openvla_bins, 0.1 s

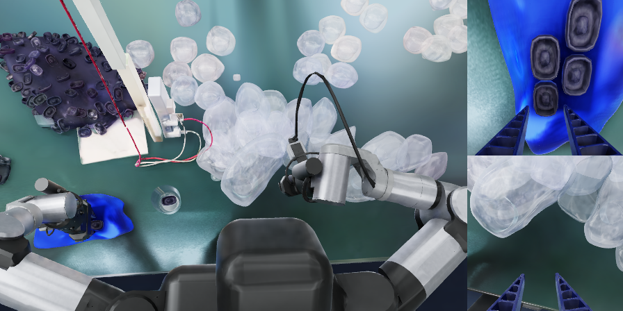R 172 86 1015, -15 11 98, 95 -25 17, 38. L -452 222 1152, 0 33 94, -12 -94 33, 44. Camera 1197, 0 -33 -94

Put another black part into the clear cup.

128 128 128 128 128 128 94 128 129 131 128 128 128 109
